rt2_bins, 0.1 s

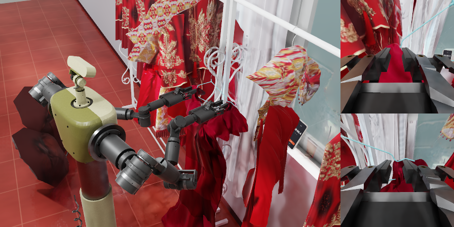R 783 -142 1231, 100 -3 1, -3 -100 -1, 25. L 788 106 1203, 100 -3 0, -3 -100 0, 25. Base. Camera -487 -1230 2298, 53 63 -56, 77 -64 0

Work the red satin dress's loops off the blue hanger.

0 129 128 128 128 128 128 166 129 128 128 128 128 128 165 128 128 128
